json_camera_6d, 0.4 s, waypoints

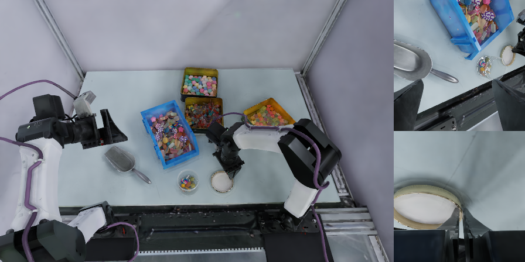R 131 171 889, 0 54 84, 89 -38 24, 3. L -265 24 731, 48 -12 87, 86 -16 -49, 84. Camera 859, 1 -53 -85
{"right": {"position": [0.131, 0.171, 0.889], "rotation": [-0.455, -0.752, 0.476, 0.890, -0.384, 0.244], "gripper": 0.003}, "left": {"position": [-0.265, 0.024, 0.731], "rotation": [-0.195, -0.980, -0.027, 0.856, -0.157, -0.492], "gripper": 0.084}}

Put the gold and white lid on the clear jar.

{"right": {"position": [0.130, 0.101, 0.810], "rotation": [-0.533, -0.811, 0.241, 0.803, -0.396, 0.446], "gripper": 0.000}, "left": {"position": [-0.265, 0.024, 0.731], "rotation": [-0.194, -0.981, -0.027, 0.856, -0.156, -0.493], "gripper": 0.084}}
